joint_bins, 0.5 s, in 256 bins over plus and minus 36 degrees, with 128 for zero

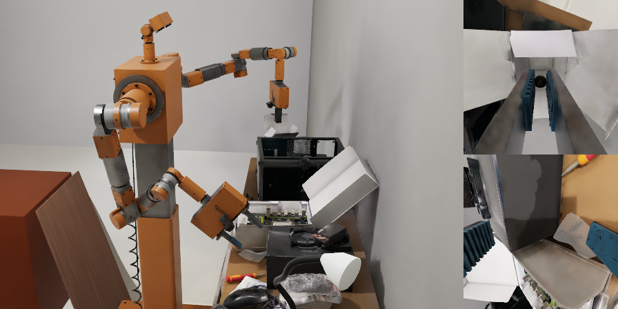R joints 94 -106 -47 -135 20 90 49, 381 -399 103, 77 -1 -64, -64 1 -77, 88. L joints -8 41 -2 -91 85 -98 -59, 453 420 230, 0 0 -100, -29 96 0, 10. Camera 473 -1775 862, -10 93 -34, 99 10 0

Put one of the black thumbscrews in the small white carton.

128 128 128 128 128 128 128 255 131 130 130 136 131 132 134 0
